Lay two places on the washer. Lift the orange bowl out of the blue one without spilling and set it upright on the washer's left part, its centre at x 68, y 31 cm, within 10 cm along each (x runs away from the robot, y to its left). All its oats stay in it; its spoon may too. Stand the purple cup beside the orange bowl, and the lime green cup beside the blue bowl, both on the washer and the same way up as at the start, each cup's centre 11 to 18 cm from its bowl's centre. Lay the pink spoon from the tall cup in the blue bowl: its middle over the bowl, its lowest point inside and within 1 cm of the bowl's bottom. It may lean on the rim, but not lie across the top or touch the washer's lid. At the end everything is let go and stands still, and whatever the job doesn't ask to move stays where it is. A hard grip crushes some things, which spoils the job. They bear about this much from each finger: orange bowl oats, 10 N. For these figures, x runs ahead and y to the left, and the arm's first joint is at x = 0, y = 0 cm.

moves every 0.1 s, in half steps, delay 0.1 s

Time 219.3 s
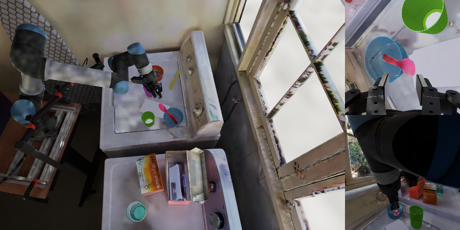C563 R477765411532586460426550546035

R500398494
R500432494
R500458494
R501478496
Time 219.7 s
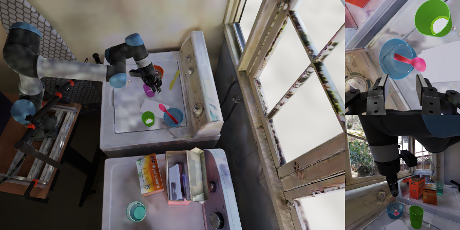C563 R477752411533585460426550546035

R501488496
R501494496
hold
hold
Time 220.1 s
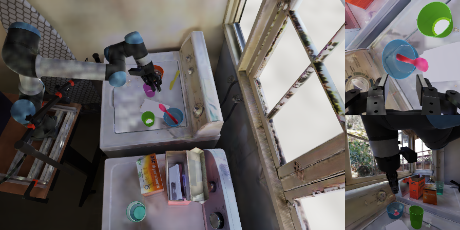C563 R477749411533585459426550546035

hold
hold
hold
hold
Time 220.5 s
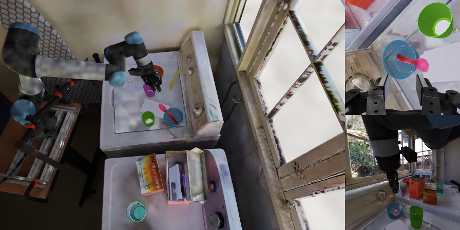C563 R477749410533585459426550546035

R499504501
R499504501
R499504501
R499504501
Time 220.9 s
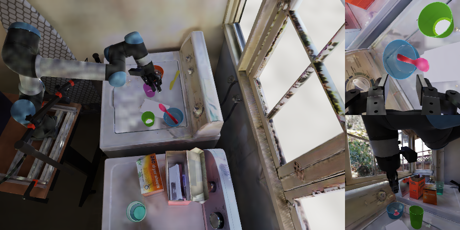C563 R477749410533585459427550546035

hold
hold
hold
hold
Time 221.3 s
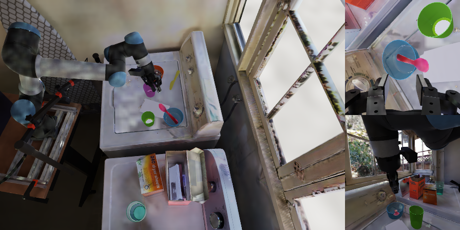C563 R477750410533585459426550546035

done
